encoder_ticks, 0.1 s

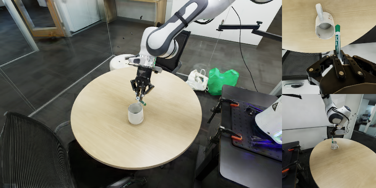R joints -39 47 41 -109 5 142 -94, 622 91 218, -1 53 -85, -99 12 9, 17. Camera 404 554 741, 29 -66 -70, -92 -40 -1
1604,2584,2514,813,2106,3665,977,17

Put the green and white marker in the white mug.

1579,2641,2554,880,2113,3607,893,0
